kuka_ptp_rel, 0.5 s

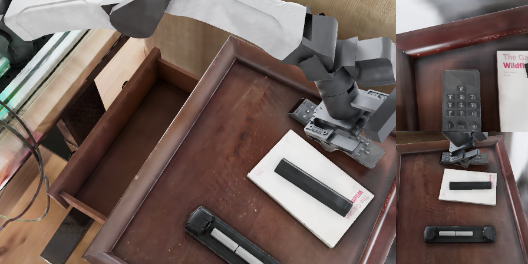R joints 20 155 135 -37 13 28, 578 194 261, 57 -3 -82, -17 -98 -8, 68. Camera 540 -226 1025, -22 34 -92, 85 53 0

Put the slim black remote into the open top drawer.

PTP_REL {A1 0.06, A2 -0.43, A3 -1.15, A4 0.80, A5 0.42, A6 0.06}
GRIP(58.7)
